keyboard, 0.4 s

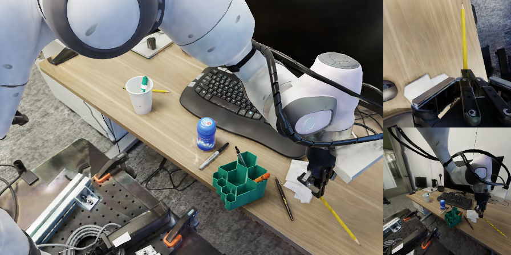R 289 688 439, 11 98 -15, -81 0 -58, 6. Camera 817, -1 73 69, 100 1 0

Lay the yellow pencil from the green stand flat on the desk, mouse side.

> d9 f48 s10 k5 q5 l5 x6
